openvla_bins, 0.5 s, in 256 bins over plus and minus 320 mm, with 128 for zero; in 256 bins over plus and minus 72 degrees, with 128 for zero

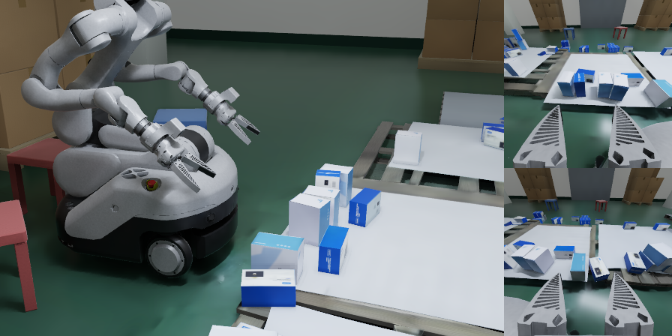R -146 41 1707, 76 65 -2, -30 32 -90, 119. L 3 -125 2214, 75 66 2, -28 35 -89, 119. Base. Camera 948, 0 -94 -34

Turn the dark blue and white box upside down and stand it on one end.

128 128 128 128 128 128 253 128 128 128 128 128 128 252 132 128 133
